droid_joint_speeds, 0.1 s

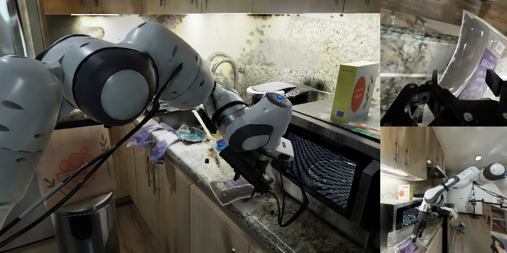R joints 9 30 12 -99 21 134 -16, 641 288 68, 1 37 -93, -37 87 34, 71. Camera 213 -420 573, 31 88 -35, 94 -33 0

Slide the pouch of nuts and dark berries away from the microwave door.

[-0.01, 0.04, 0.01, -0.02, 0.00, 0.05, -0.02, 0.20]
